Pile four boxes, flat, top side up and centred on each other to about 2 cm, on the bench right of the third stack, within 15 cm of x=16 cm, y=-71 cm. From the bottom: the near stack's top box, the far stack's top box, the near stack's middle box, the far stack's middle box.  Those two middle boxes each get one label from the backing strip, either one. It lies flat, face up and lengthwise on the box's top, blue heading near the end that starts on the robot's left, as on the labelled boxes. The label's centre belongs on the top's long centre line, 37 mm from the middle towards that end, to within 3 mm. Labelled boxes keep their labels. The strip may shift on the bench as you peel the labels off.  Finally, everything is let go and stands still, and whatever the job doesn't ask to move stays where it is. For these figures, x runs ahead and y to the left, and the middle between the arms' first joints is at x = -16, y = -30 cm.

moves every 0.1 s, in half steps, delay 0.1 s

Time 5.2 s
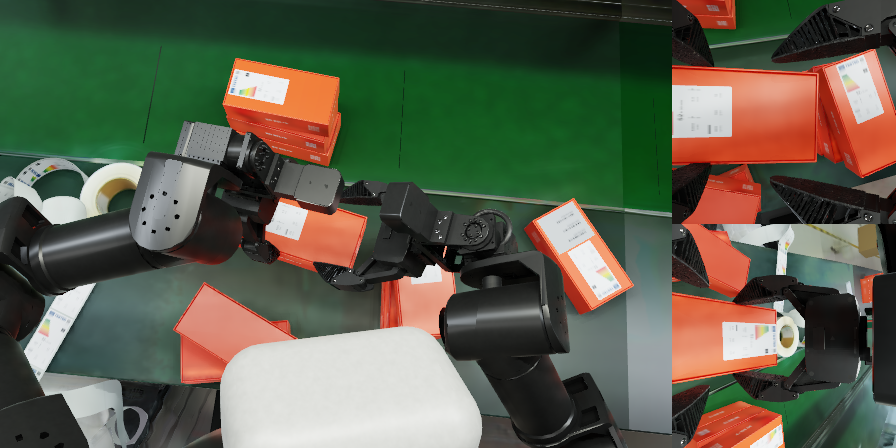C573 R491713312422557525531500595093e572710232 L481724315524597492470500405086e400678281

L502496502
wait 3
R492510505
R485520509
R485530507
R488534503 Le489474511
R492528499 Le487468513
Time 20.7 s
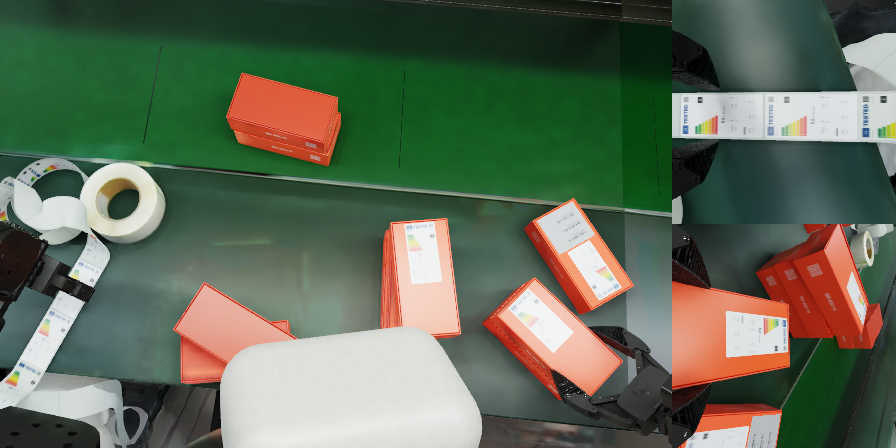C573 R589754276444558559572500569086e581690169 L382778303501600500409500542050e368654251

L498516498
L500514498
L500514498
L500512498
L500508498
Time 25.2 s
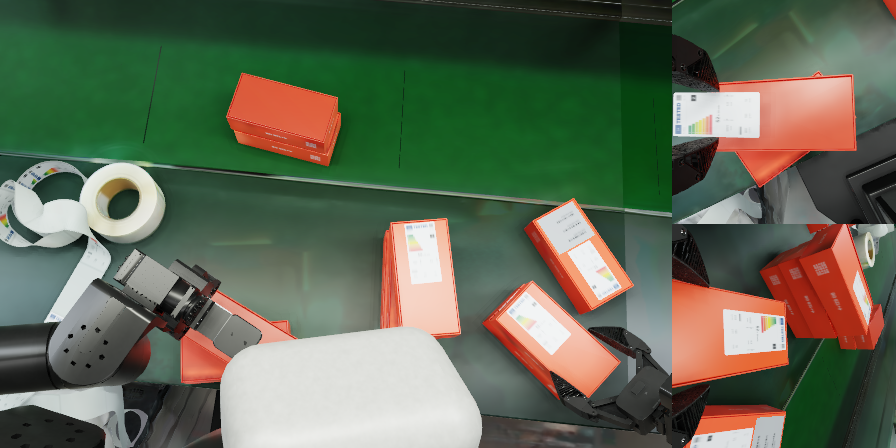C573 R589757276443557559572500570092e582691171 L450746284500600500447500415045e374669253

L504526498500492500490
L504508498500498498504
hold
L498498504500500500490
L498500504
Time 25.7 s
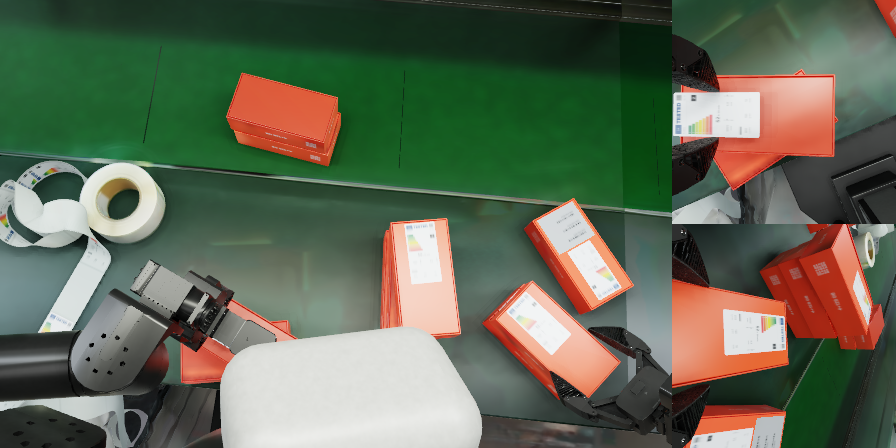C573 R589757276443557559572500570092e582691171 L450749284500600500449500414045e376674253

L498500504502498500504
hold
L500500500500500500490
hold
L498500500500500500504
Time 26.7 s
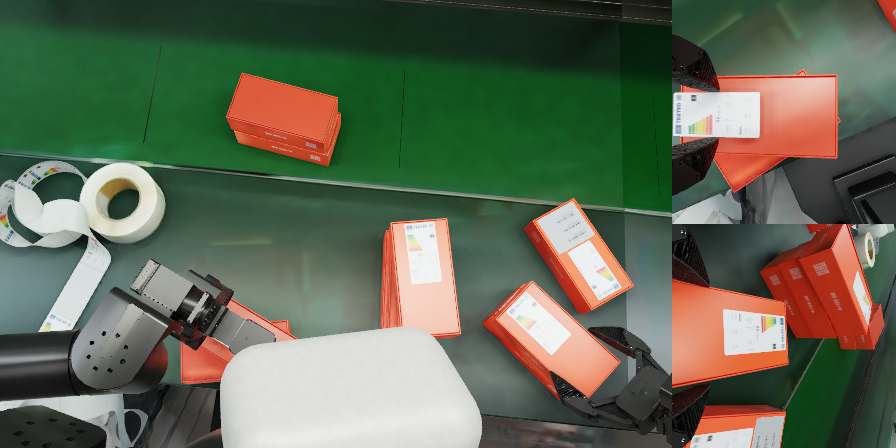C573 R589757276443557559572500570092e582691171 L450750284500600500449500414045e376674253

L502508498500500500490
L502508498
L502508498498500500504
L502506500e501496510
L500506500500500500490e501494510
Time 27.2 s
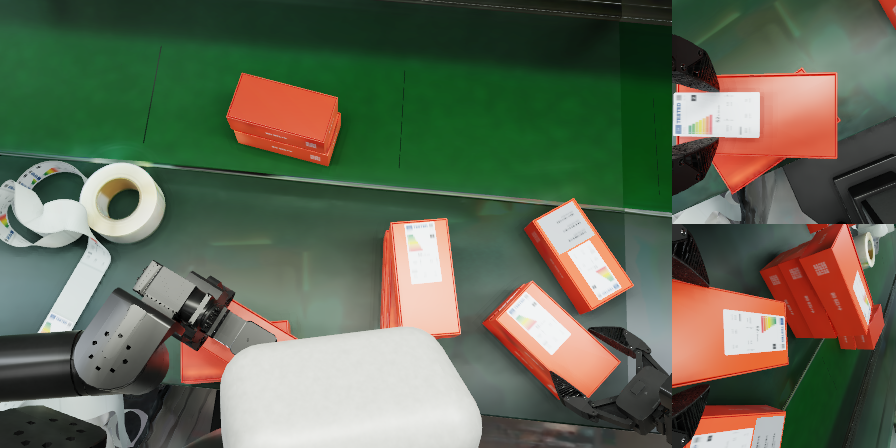C573 R589757276443557559572500570092e582691171 L450751284500600500449500414045e376674253

L500506500
L498506500500500500504
L500506500
L500506500500500500490
L500508500
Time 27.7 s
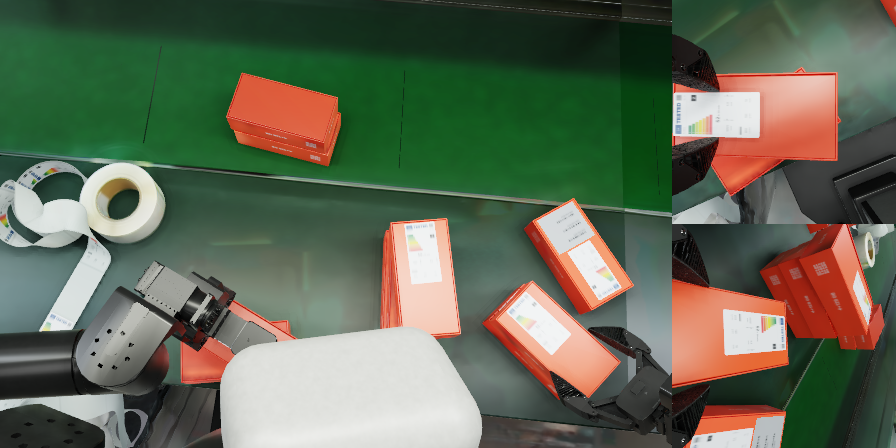C573 R589757276443557559572500570092e582691171 L450753284500600500448500414045e376674254

L500508500500500500504
L500506500
L500508500500498500490
L500510500
L500500500
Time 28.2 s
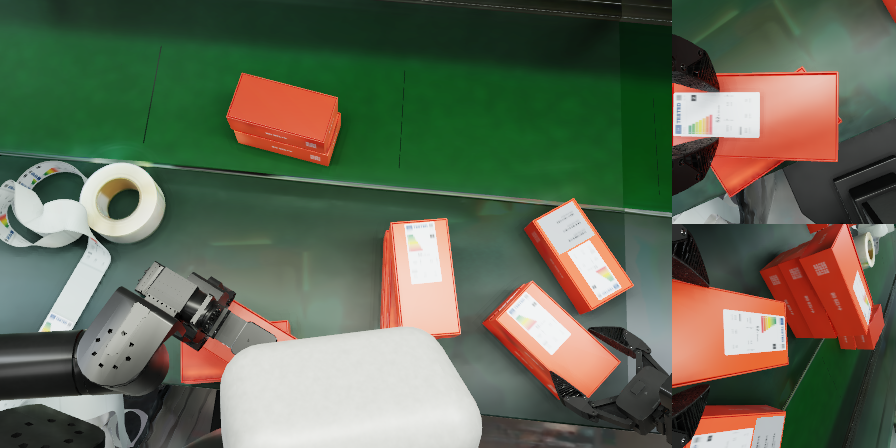C573 R589757276443557559572500570092e582691171 L450753284500600500449501414045e376674254

hold
L500502500500500500504
hold
L500500500500500500540
L500500500500500500540
L500500500500500500538
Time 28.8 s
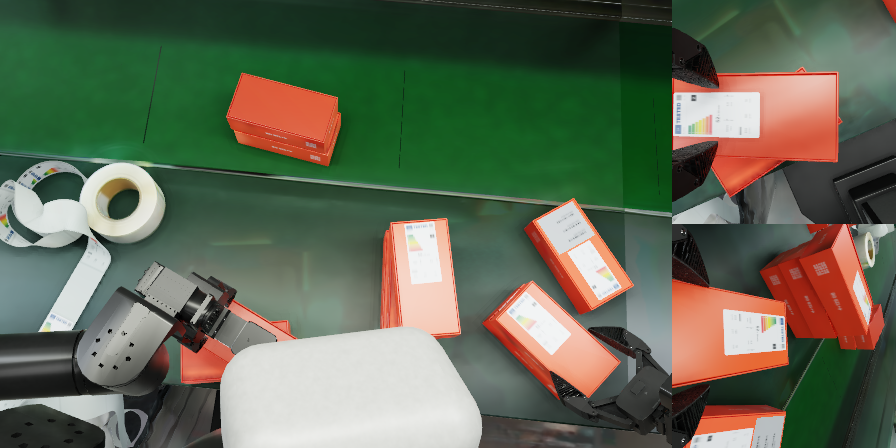C573 R589757276443557559572500570092e582691171 L450753284500600500449501414062e376674254

L500500500500500500521
L504498498496500494509
L508498495493500487500
L508492499490498479500
L508488497484498475500
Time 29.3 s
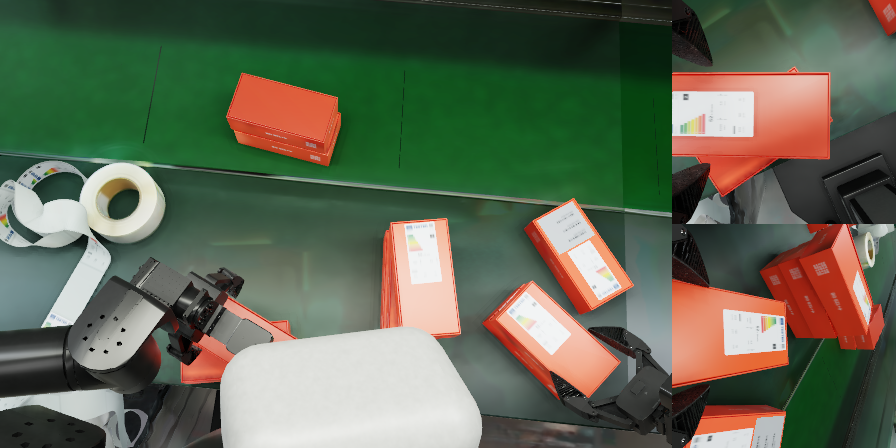C573 R589757276443557559572500570092e582691171 L453753282511599493449500414092e374670253

L503486506488498479500
L499490510495498484500
L496496504497498494500
L494500504
hold
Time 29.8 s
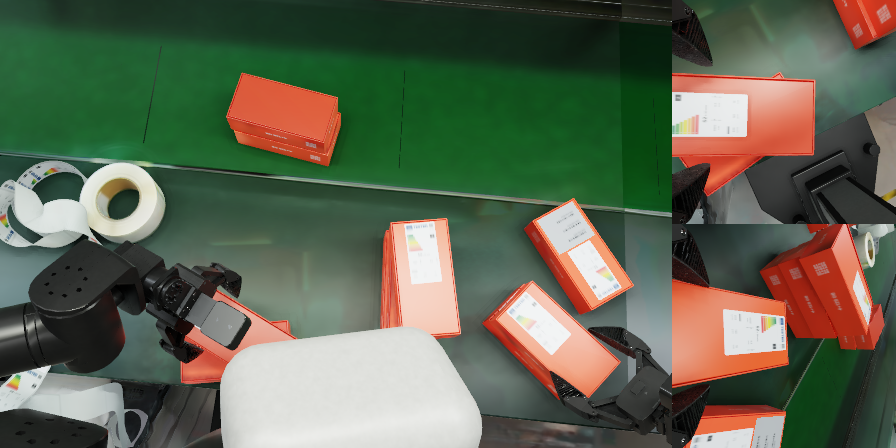C573 R589757276443557559572500570092e582691171 L453751282522597487450500414092e370662250

hold
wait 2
L502510498
L504522496
L505528494
L507526493
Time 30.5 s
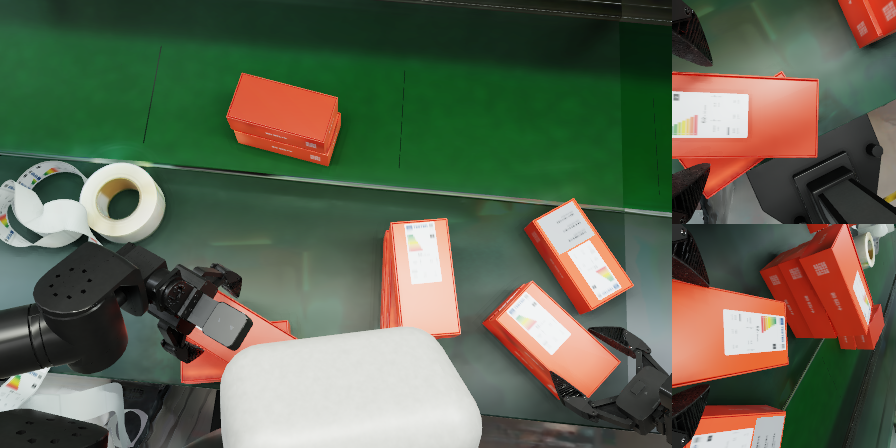C573 R589757276443557559572500570092e582691170 L453755282522597488450500414092e370664250

R500484500 L506520496
R500466500 L505516494
R500424500 L506518496
R500392500 L506520496
R487370507502496496500 L504512496498502498477
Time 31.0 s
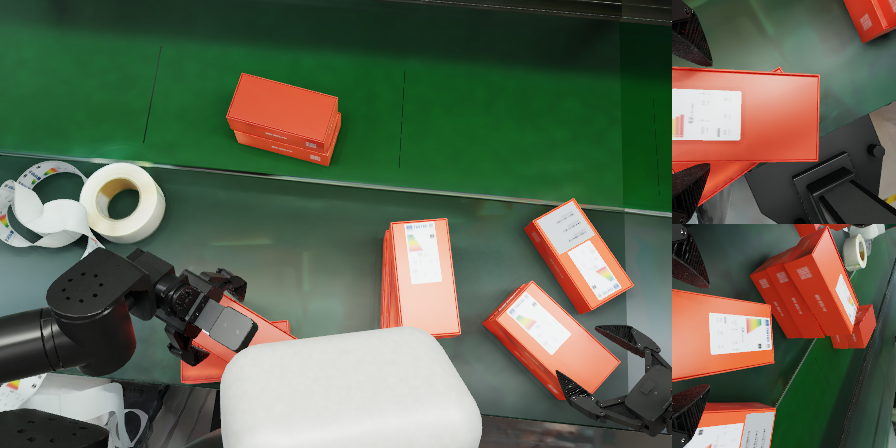C573 R589743276442557559572501569092e583688168 L455760282522597488450500413092e372667250

R475364510502494496500 L502504496500502498477
R442376523502490498500 L500500500500500500481
R417396533502486498500e519502514 L498500500500500500484
R387426542502482498500e525516530 L498486500500500500483
R374450551504480498500 L500472500500500500483
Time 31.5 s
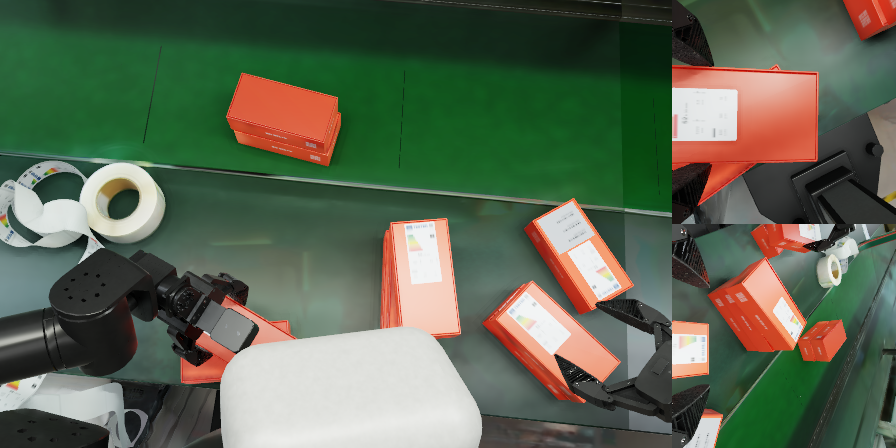C573 R575718281439558554567502574092e587684167 L455760281522597487449500414086e372667250

R362476550504478500500 L502432504
R360488550504478502500 L503402506
R358492548502478502500 L512380523504498500490
R358492548502478502500 L521372534504496500490
R358490548502476502500 L548388564506492497490
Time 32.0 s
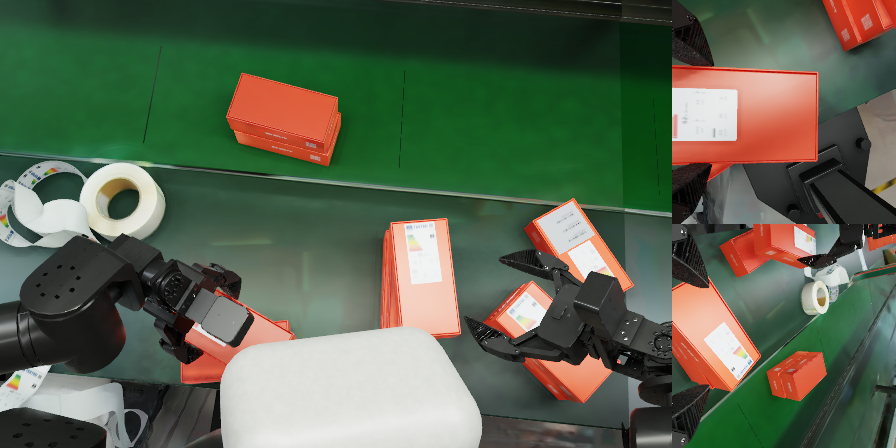C573 R539715296431558543553501585092e597691190 L456736282521596485452497413086e373663255

R360490550502476500500 L570408586506488497490
R360490552504478500500e483544658 L589444603506486496490e587568601
R358490550504478502500e459540654 L591472607504484496490
R365488546502478502500 L582490593502486498490
R379490544502480500500 L574494586502488500490
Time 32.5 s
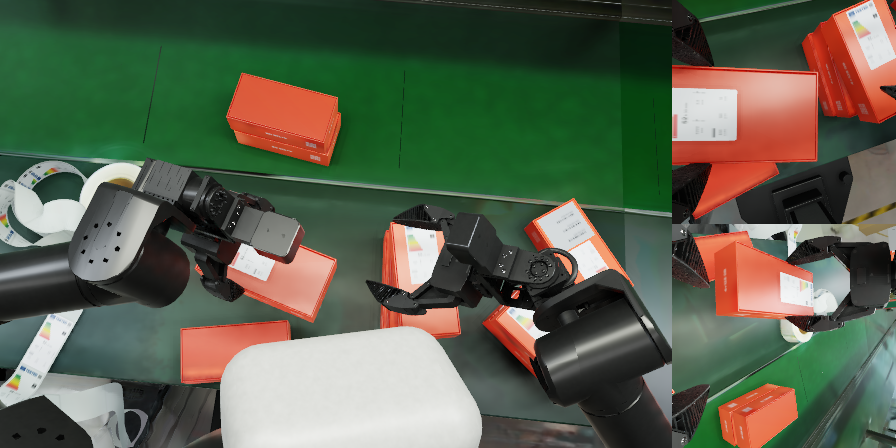C573 R504715308424558530537501593092e596699223 L474724306524597490464500407086e388672274

R415490533504486502500 L551496560500490500490e551484558
R445492519502492502500 L533494539502494500490e529474540
R477496510 L512494523
R490494505 L507496507
R498496502 L502496502
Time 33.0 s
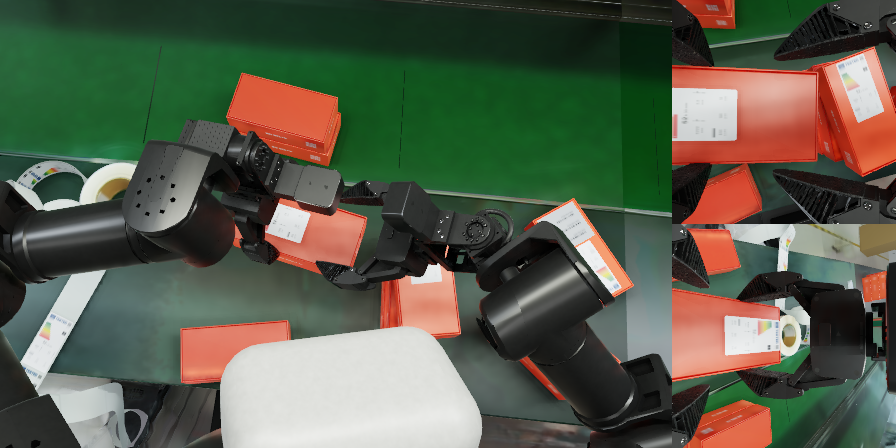C573 R492714313422558525531501595092e589701238 L481724315524597492469499405086e398671284

R498496502 L504496502
R496496502 L504496502
R496496502 L502496502
L502496502
hold
hold
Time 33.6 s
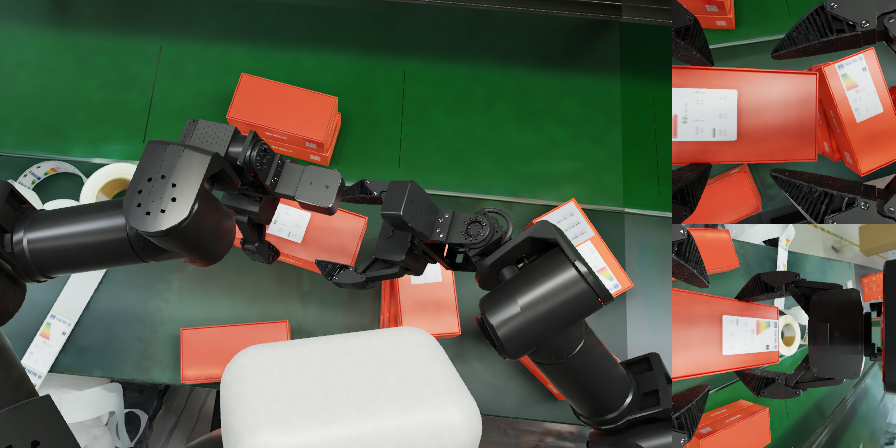C573 R492713313422557525531500595092e589701239 L482724315524597492469500405086e398671284

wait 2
R492510501
R482518502
R482524498
R490528497
R496526498 Le492480505
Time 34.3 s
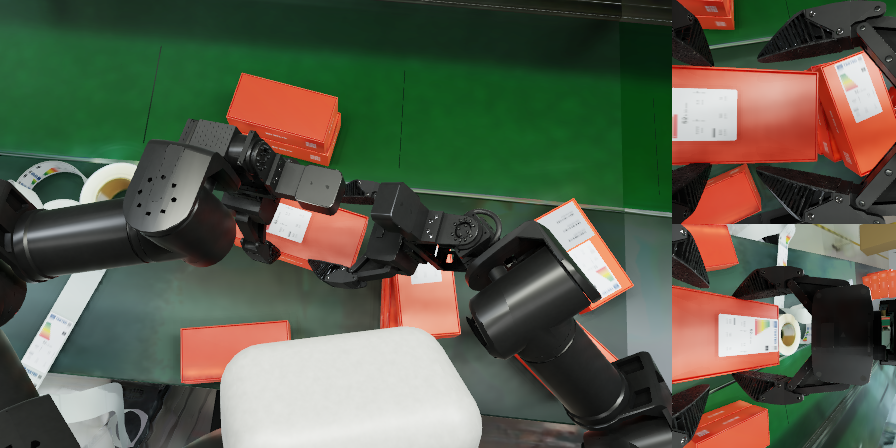C573 R489717314422557526531500595092e588702238 L482724315524597492469500405086e398670284

R498522498 Le493478507
R498520498 L492500505
R498522498 L496504498
R500516498500500498478 L498504498
R502508498500500498477
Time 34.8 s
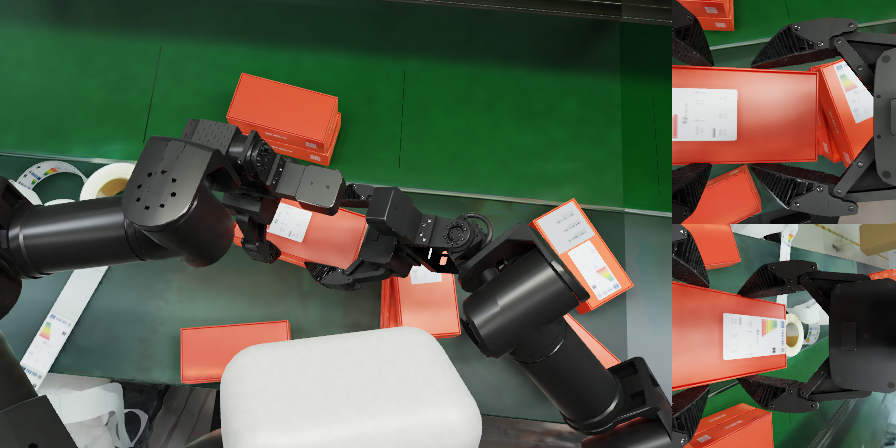C573 R488721314422557526531500595089e587703237 L482724315524597492469500405086e397668285

R502502498500500500482
R502502498500500500484 Le496486502
R502502498500500500484 L500498500500500500514e496486502
R502502498500500500484 L498498500500500500506
R502502498 L500500500500500500505
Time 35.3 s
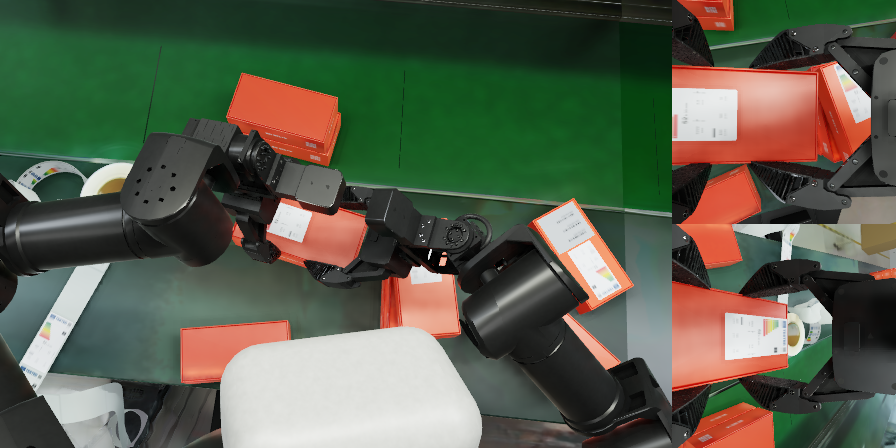C573 R489722314423558526532500595086e588703236 L482723315525597492469500405089e397667285

R498496500
R496494500 L496490498
R496494500 L494476499
R512496495 L487460515
R527496490500504500490 L484454529
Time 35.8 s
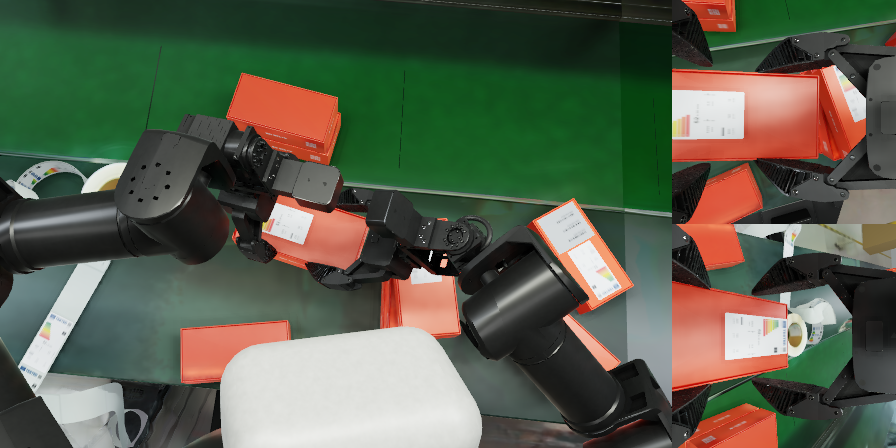C573 R489722313422557526531500595086e590702233 L481719316524597491468500405091e397664286

R568502478500510500490 L482482566504496504500
R597502466500514500490 L484512590507496507500e514472519
R623506457498518498490 L485534604507498509500e526478526
R630504451498518500490 L484538616509498511500
R636506450498520498490e525460351 L482542620507496511500
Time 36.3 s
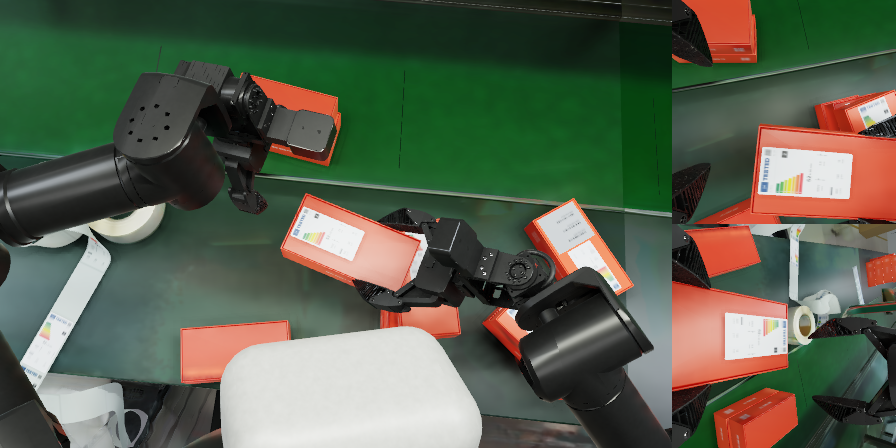C573 R513721305425556535542500591086e598697211 L476721339518598498470504405091e401660290

R638510450498520496490e505458351 L484542620507496511500
R636508448498520498490 L484542622509496511500
R638510448498522498490 L486542620509496509500
R638510448498522498490 L485552612507496509500
R640510448496522498490 L487560604507496509500
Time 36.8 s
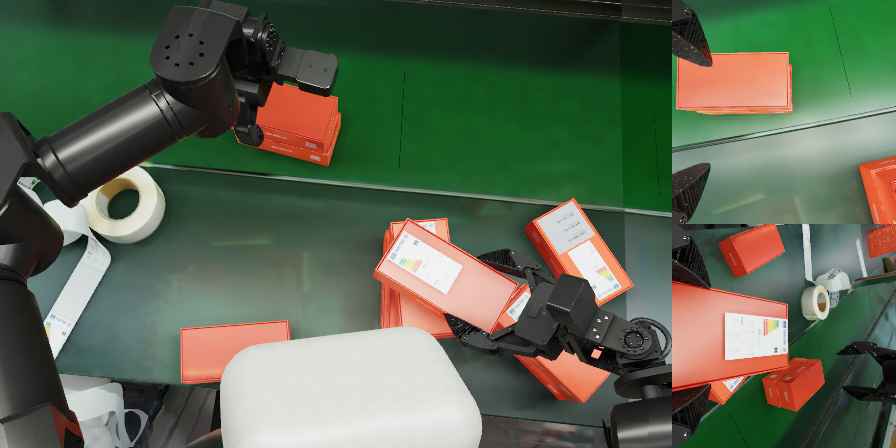C573 R546721292432557546556499583086e596687179 L472733370509599506471508405091e416660297

R640510450496522498490 L492574573507496509500
R638510452498522500490 L494584545505496508500
R632524453498520500490e453496462 L499570516
R628538453498520498490e460504477 L500548502500498504500
R597564466498516500490 L502520502
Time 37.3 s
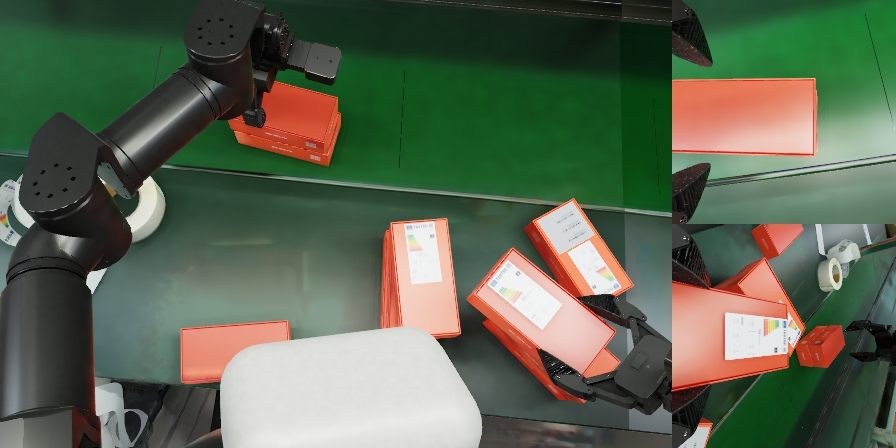C573 R580725280441557557568499573086e586682165 L470749381503599510473511404091e430664299

R570584476498510500490 L504508498
R533572487498506502490
R510548495
R500522500
R500508500
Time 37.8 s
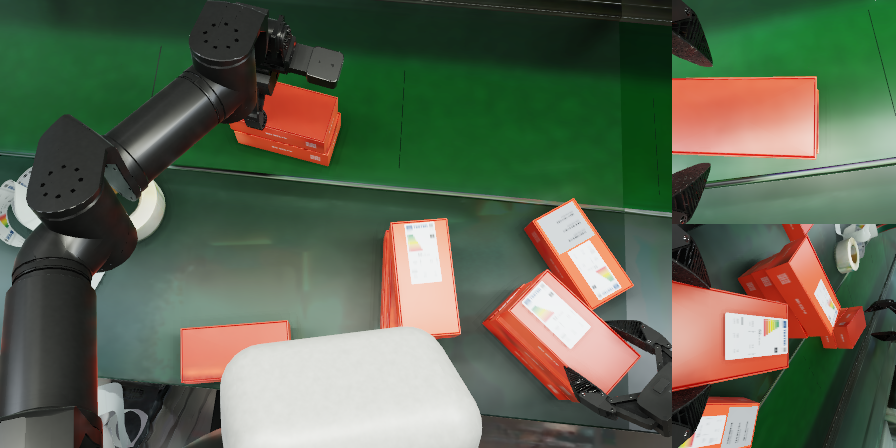C573 R588739276443558559572500570086e583685165 L470750381503599510473510404091e431665299

hold
hold
R500508504 L506516499
R499514506 L510532499496498500500
R496518504 L508538497
R496518504 L502532500
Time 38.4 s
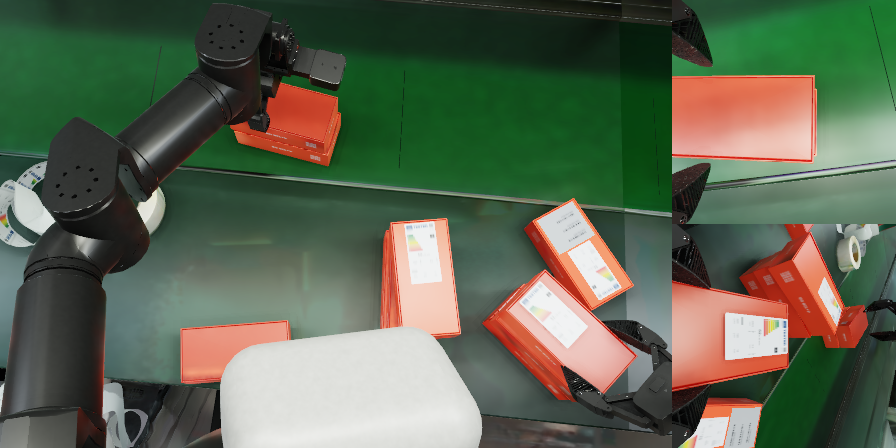C573 R588741277443557559572500569086e583686166 L471754381503600509473509404091e435666299

R498510502500500500514 L498526500
R500502502500500500507 L500522500
R502500502498500500505 L502520500
L500522500
L500514498500500500477
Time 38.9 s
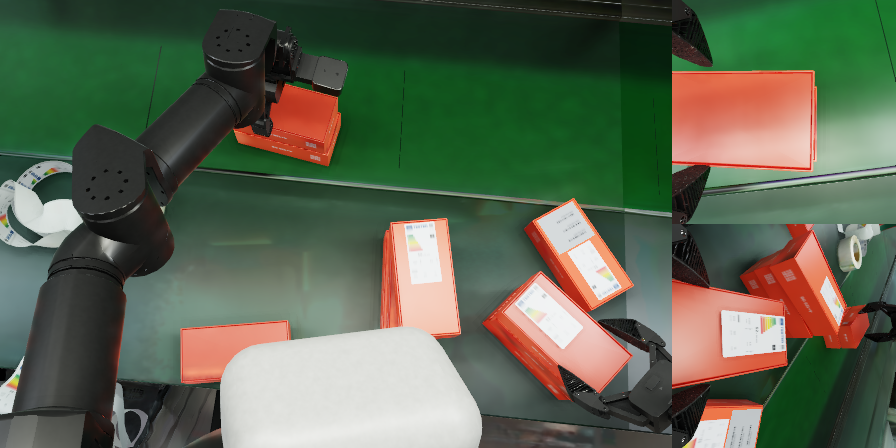C573 R588742278443557559572500570092e583686166 L471760382503600509474509404091e442667299

L500506498500500500477
L498502500500500500481
L498502500500500500482
L498488500500500500482
L496474500
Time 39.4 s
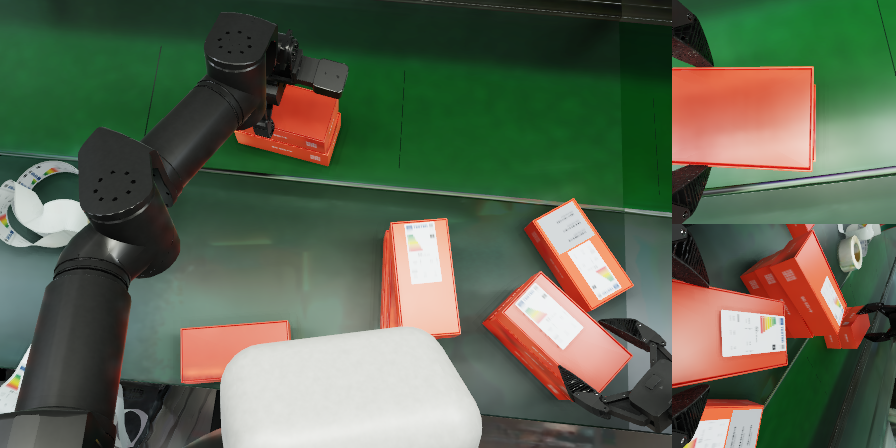C573 R588743278443558559572500570092e583686166 L472760381503600508474509404087e439667299

L493438493500502500490
L491406489502504500490
L483398461504514498490
L472402432504522498490
L460434405502528500490
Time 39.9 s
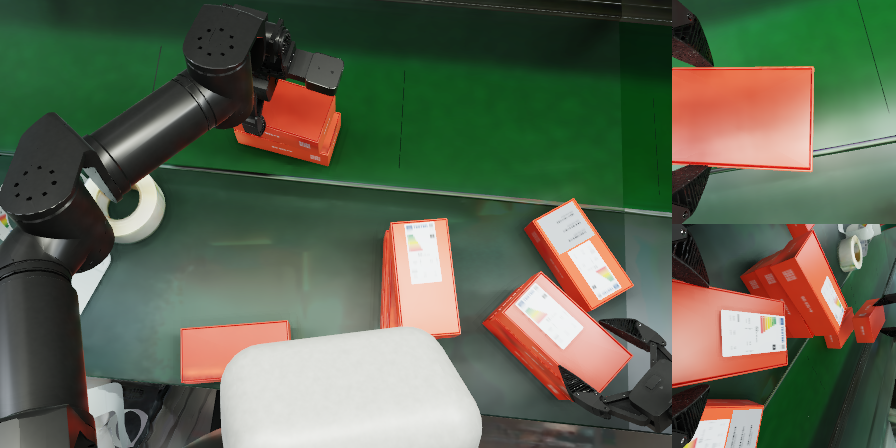C573 R588743278443558559572500570092e583686166 L468742371503600507466508406087e419663296

L457460393502532500490
L456490381500532500490
L452506380500532500490e400510428
L459536395500528500490e422518430
L464560407500522500490
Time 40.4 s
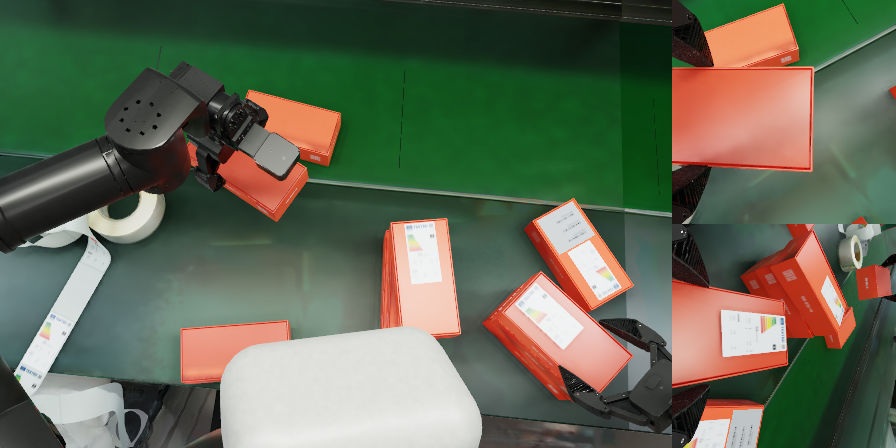C573 R588743278443558559572500570092e583686166 L458741343505600507441509420087e393662284

L476586436500516500490
L482604457498510500490
L490604481
L495598492
L500568500
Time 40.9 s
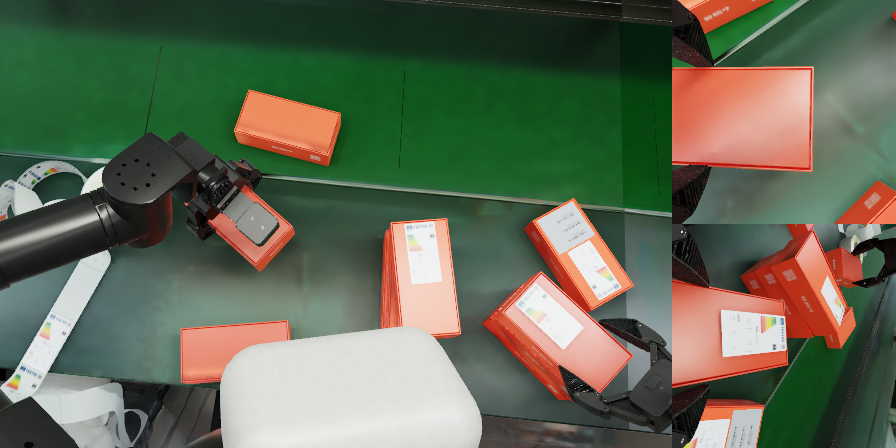C573 R588743278443558559572500570092e583686166 L454765333506600507435509425087e388668277

L498544500e512526495
L500518504e506516496
L504502502
L504494506
L503494506
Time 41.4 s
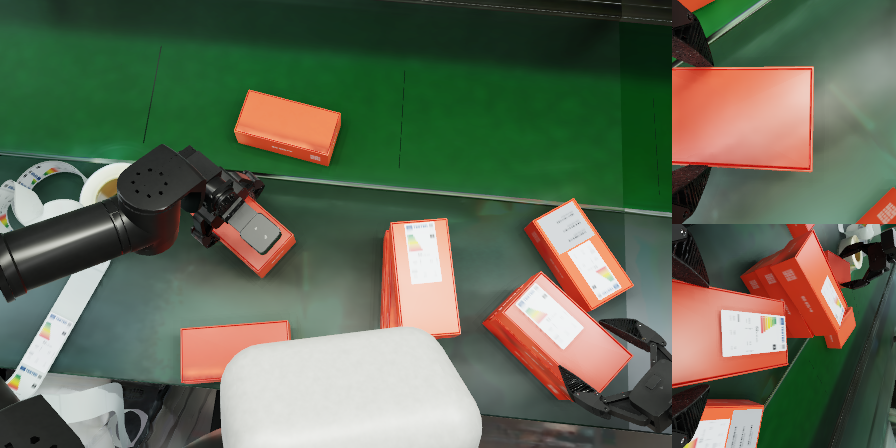C573 R588743278443558559572500570092e583686166 L454771333506600506435508425087e391673276

L503494506
L503494506
L502496504
L502498502
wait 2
L502508500
L504518498
L501516494500500500514
L499510492500500500505
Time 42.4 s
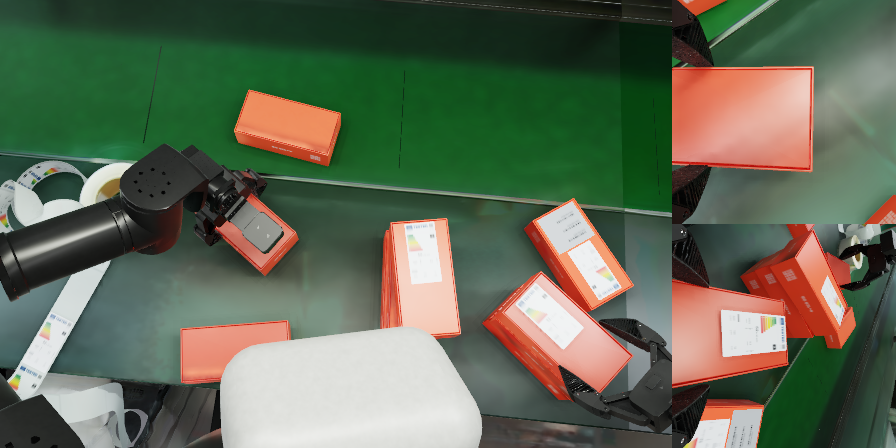C573 R588743278443558559572500570092e583686166 L455772333506600507434509425087e391673277

L498504496
L496506496
L494490495
L491474493
L492430495498504502500
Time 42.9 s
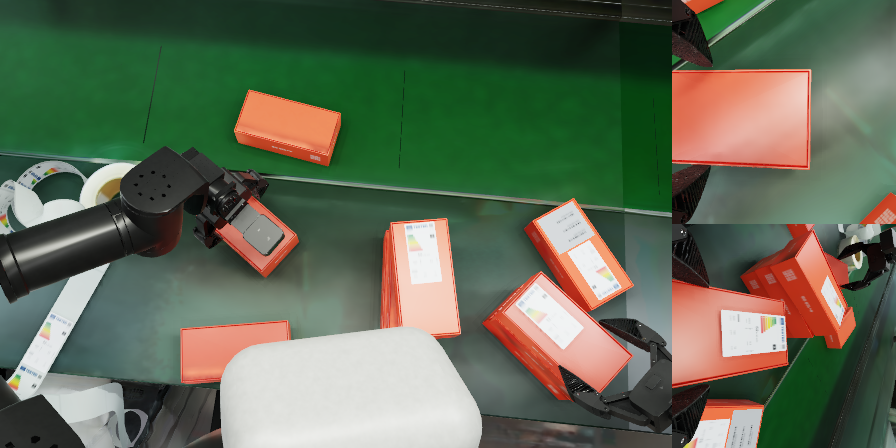C573 R588743278443558559572500570092e583686166 L455770332507600507434510425091e389671276

L492398497498508502500
L488392497502514500500
L479404490500520500500
L437432463500530502460
L401454444500538502460e429446422
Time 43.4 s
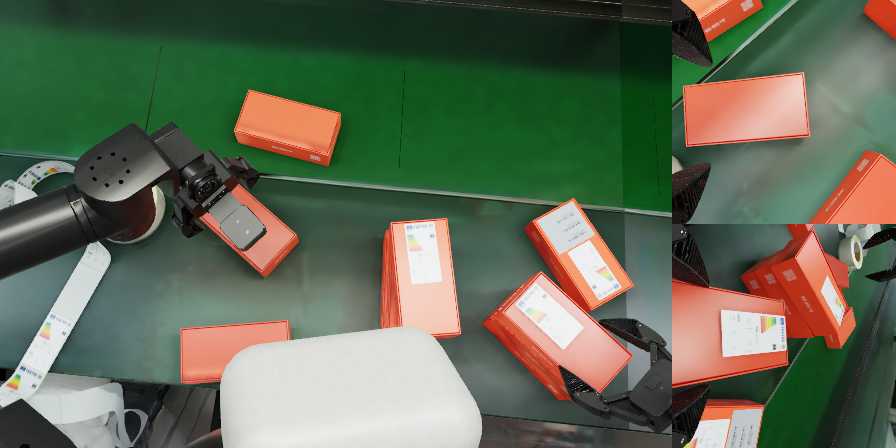C573 R588743278443558559572500570092e583686166 L450746328507600506421509439086e380660270

L373482426498538504464e430446406
L373496425500536504481
L371502419499536506494
L373504419497536506500
L371506419496536504500
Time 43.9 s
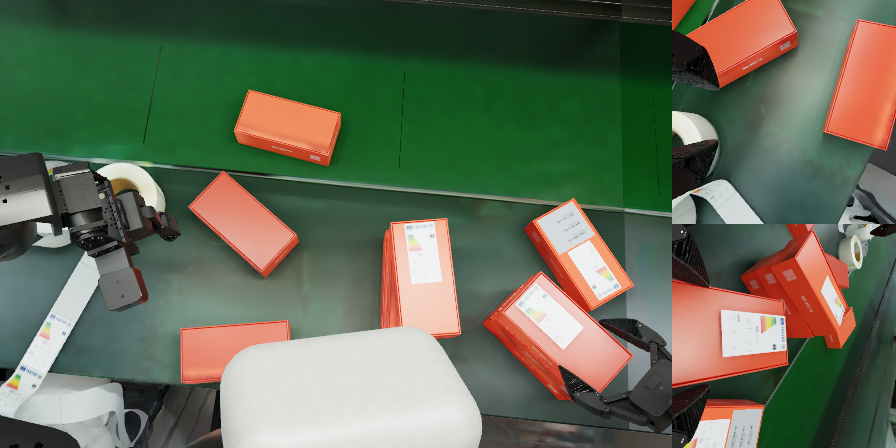C573 R588743278443558559572500570092e583686166 L420743309506600503404506472050e367646249

L369504419496536504500
L368504417497534506500
L373504419499534506500
L377520420498538504500
L383534420496540504500
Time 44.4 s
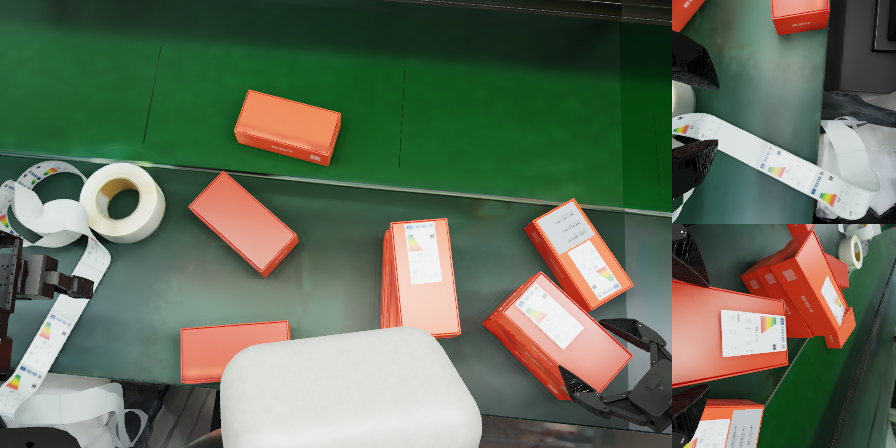C573 R588743278443558559572500570092e583686166 L387745290503600502400503510050e363635234

L410572429496538504500e502474482
L431602440496536502500e501492508
L461618447494530501500
L483620463494522501500
L500590476496514500500
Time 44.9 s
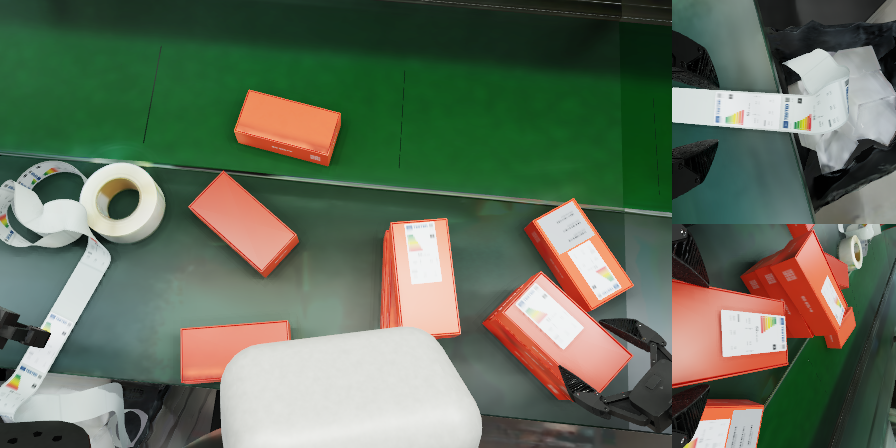C573 R588743278443558559572500570092e583686166 L371769281500600502408500540050e363634233

L500558480496508500500
L495528488
L499512490
L499504492
L499504492
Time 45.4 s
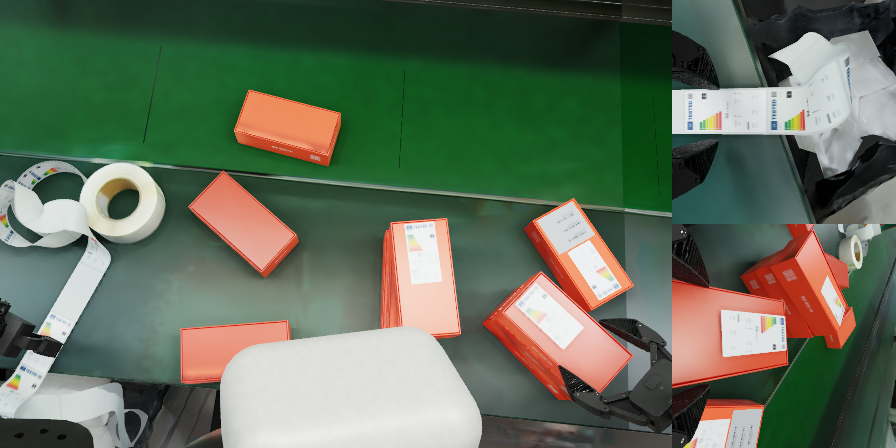C573 R588743278443558559572500570092e583686166 L371776280500600501410500543050e364639237

L499502492
L499502492
L499502494
L500502496
hold
hold
